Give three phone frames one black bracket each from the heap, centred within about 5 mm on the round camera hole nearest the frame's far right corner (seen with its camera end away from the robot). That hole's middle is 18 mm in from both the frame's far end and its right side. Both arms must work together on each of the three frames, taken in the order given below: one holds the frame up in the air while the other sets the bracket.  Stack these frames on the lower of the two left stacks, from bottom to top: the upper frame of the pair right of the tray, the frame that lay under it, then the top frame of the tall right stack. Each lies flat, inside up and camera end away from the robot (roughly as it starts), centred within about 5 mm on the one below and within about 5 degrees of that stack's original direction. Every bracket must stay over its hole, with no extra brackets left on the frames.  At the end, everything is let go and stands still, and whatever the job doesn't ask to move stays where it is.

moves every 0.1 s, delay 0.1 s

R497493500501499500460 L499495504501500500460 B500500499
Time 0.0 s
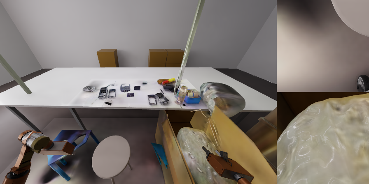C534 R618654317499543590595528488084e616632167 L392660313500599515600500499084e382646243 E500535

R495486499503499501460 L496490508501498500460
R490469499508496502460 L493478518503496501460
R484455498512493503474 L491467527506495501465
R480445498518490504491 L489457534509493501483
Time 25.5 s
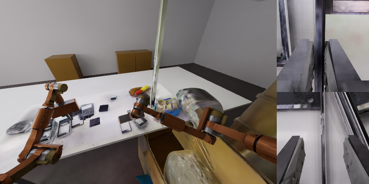C535 R483642363479582553594501535022e580595306 L370640361499600501585501553004e379618293 E500535

R500502500 L461501516
L469502513
L479505509
L486507506
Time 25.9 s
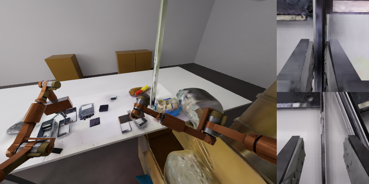C535 R483643363479582553594501535022e580596306 L355641367498600501585501552004e370611295 E500535

L493508503
L499507500
L500506499
L500504500
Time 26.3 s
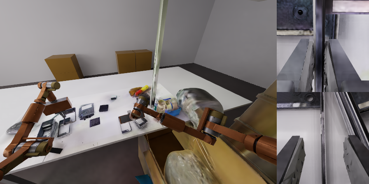C535 R483643363479582553594501535022e580596306 L352644368499600501585501552004e368611295 E500535

hold
hold
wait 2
L498501497
L497501495
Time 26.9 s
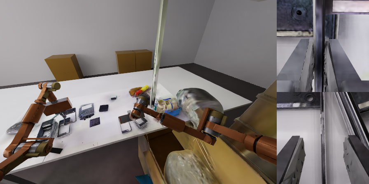C535 R483643363479582553594501535022e580596306 L352645368499600501585501552004e368611295 E500535

L494503490
L491504486
L488506481
L485508476
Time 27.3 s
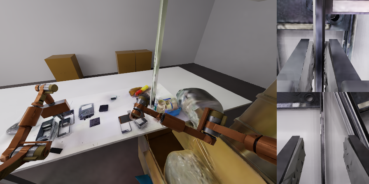C535 R483643363479582553594501535022e580596306 L350646364499600501585501552004e366615291 E500535

L486511478
L489514481
L493515488
L496516494
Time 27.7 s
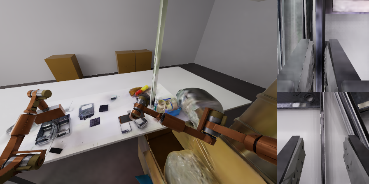C535 R483643363479582553594501535022e580596306 L345651355499600500585501552004e362620284 E500535

L498513497
L499510499
L500507500
L500504500
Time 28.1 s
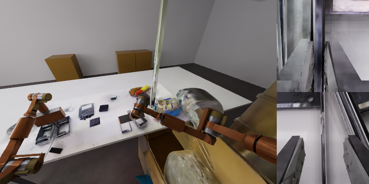C535 R483643363479582553594501535022e580596306 L344656354499600501585501552004e361622281 E500535

L500502499501501499514
L500501500501501499510
hold
hold
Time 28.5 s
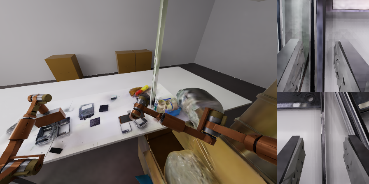C535 R483643363479582553594501535022e580596306 L344657354499600501586500552015e361623280 E500535

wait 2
L500494500
L500488500
L504479504502501501500
L508472508504502502500
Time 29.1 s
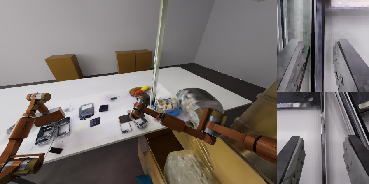C535 R483643363479582553594501535022e580596306 L344654354499600502586500551015e362622281 E500535

L517473517510507505500
L523475524516512508500
L524481523515511507500
L523486521513509506500
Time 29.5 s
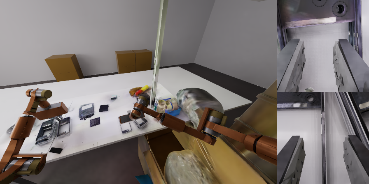C535 R483643363479582553594501535022e580596306 L352642362492598519591499541015e364622282 E500535

L518490516509507504500
L513493512505504503500
L507496506503502501500
L502499501
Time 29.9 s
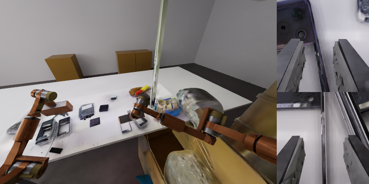C535 R483643363479582553594501535022e580596306 L359638368489594532595500532015e367624281 E500535

hold
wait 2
L504501502499498500500
L508502503498497500500
L518504507496494498500
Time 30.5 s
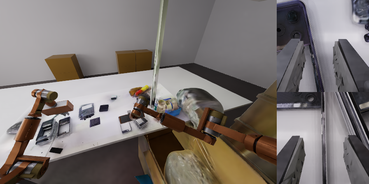C535 R483643363479582553594501535022e580596306 L360638369489594532594500533015e369624283 E500535

L527506511493491496500
L535507513490487494500
L539508515488483492500
L543510517488482492500
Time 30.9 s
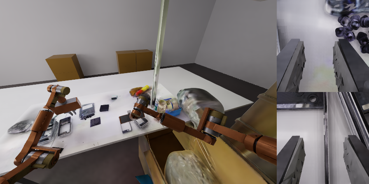C535 R484643363480582553594501535022e580596306 L372642374492598518587499549015e379619292 E500535

L545513517487481492500
L537515514491488494500
L529516512496494497500
L516517506498497499500
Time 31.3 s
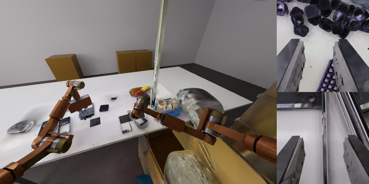C535 R484643363480582553594501535022e580596305 L388648380499600501574500568015e392609302 E500535

L506516502
L502512501
L500508500
L500505500
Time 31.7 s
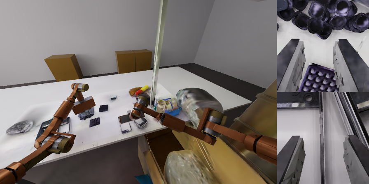C535 R483643363480582553594501535022e580596306 L391653381500600500573500569015e394609302 E500535

L500504500
hold
hold
hold
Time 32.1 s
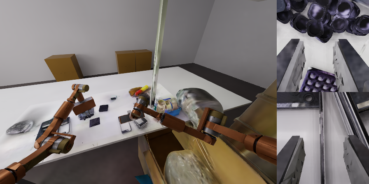C535 R483643363480582553594501535022e580596305 L391655381500600500573500569015e394610302 E500535

hold
R500507499 L499503499
R500514499499500499500 L498506499
R500526498497499498500 L499509499
R500534497495499498500 L499510499
R500529497497499499500 L499509499
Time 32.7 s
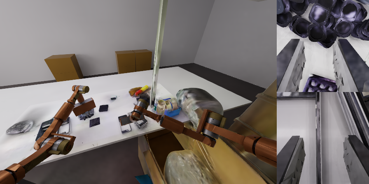C535 R484651363481584551594500535022e579598304 L391658381500600500572500569014e394611301 E500535

R500520499 L500507500
R500513499 L500505500
R500509500 L500503500
R500506500 L500502500
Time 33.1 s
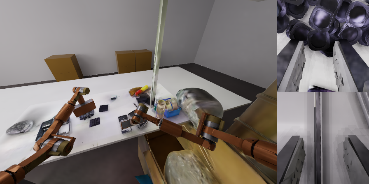C535 R484659362481585549593500536022e579601302 L391660381500600500572500569014e394612300 E500535

R500504500 L500502500
R500501500500500500478 L500501500500499500492
R500500500500500500478 L500501500500499500492
R500501498
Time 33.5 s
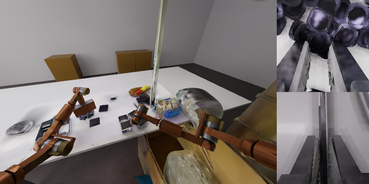C535 R484660363481585550593500536004e579601302 L391661381500600500572500569009e394612300 E500535

hold
hold
R500494500 L500493500
R500488500 L500486500
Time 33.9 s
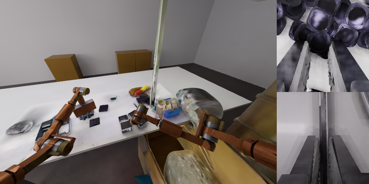C535 R484660362481585550593500536004e578601302 L391661381500600500572500569009e394612300 E500535

R490483495 L504473497
R480479491 L509462495
R465478483500494500497 L523458486
R452478478500488501497 L535458478
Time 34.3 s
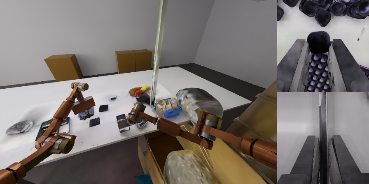C535 R479653359481585549592499538004e574598302 L394649378500600499572501570009e397610301 E500535

R448481475500484501497 L543463474
R447482474500481500497 L546467472
R455486479500485500497 L546473472
R464489483500489501497 L545477472
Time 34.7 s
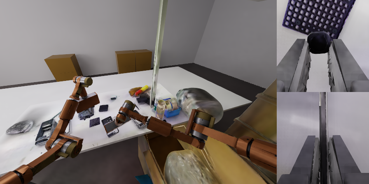C535 R457645348469585543581499559004e562593300 L412633367500600500572501570009e408611300 E500535

R475492488500493500497 L536490477
R483495492499496500497 L527501483
R489496495 L514510491
R493497496 L505516497
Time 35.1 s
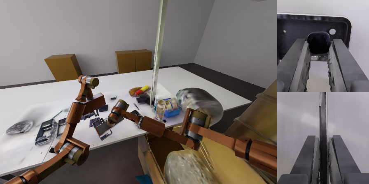C535 R448642344465585539574500567004e555589298 L426630358500600500572500569009e418613297 E500535

R495498497500499500497 L501513499
R496499498 L500509500
L500506500
L500504500
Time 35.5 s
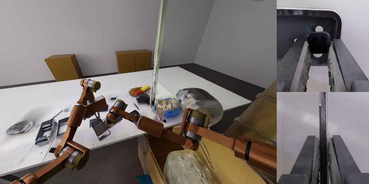C535 R446642343465585539574500567004e554588297 L427634358500600500572500569009e418615294 E500535

Re501495503
Re501495503
hold
hold
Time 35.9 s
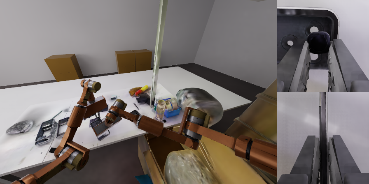C535 R445641343464585539574500568004e553587298 L427635358500600500572500569009e418616294 E500535

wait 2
L500504498
L499509497
L499511498
L500511499
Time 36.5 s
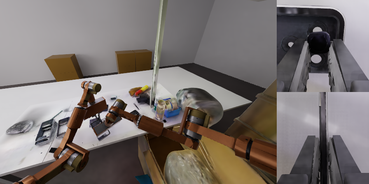C535 R445641343464585538574500568004e553587298 L427637357499600500572501569009e418617293 E500535

L500508499
L500506499
L500504500
L500503500
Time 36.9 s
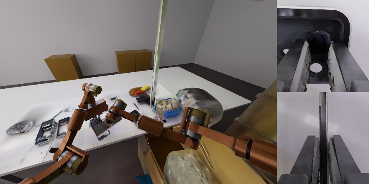C535 R445641343464585538574500568004e553587298 L427640357499600500572500569009e417619291 E500535

L500502500500500500505
L500500500500500500506
hold
hold
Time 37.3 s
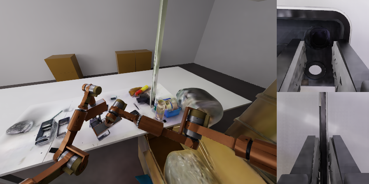C535 R445641343464585538574500568004e553587298 L427641357500600500572500569013e417619291 E500535

hold
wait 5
L499495499
L499489498
L498488484500501500506
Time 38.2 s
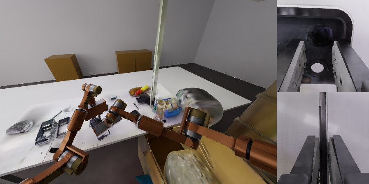C535 R445641343464585538574500568004e553587298 L427640357499600500572501569014e418619291 E500535

L496489469500501500506
L495498462
L494505459500501500500
L496511471
